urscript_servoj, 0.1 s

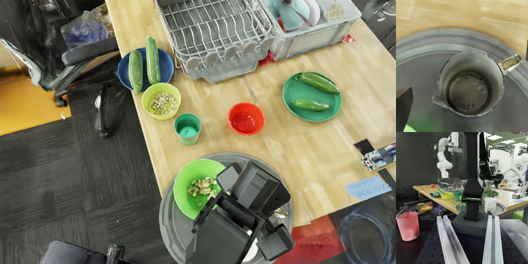R joints -2 76 45 -24 14 19, 328 -55 152, 54 -26 -80, -43 -90 1, 86. Camera 164 6 743, 35 24 -91, 56 -83 0
servoj([-0.0398, 1.3320, 0.7787, -0.4160, 0.2436, 0.3268])
rq_move(1)

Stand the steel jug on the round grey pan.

servoj([-0.0639, 1.2987, 0.8854, -0.6057, 0.2116, 0.3202])
rq_move(0)
